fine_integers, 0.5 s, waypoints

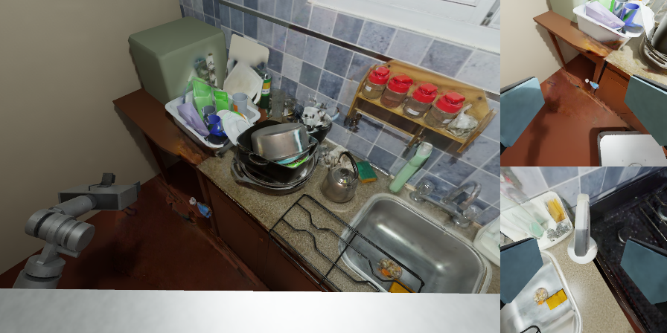R 190 -826 398, 16 -55 -82, -96 -27 0, 82. L 482 395 423, 75 0 -66, -1 -100 -1, 82. Base. Camera 72 0 1020, 64 1 -77, 1 -100 0
19015,-82633,39819,21498,-16299,6758,8165,48185,39540,42348,-28591,140,-12954,8200,0,0,0

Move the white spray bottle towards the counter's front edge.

20116,-85642,35404,21249,-16548,6700,8170,48241,39505,42379,-28621,123,-12974,8200,-9,0,4
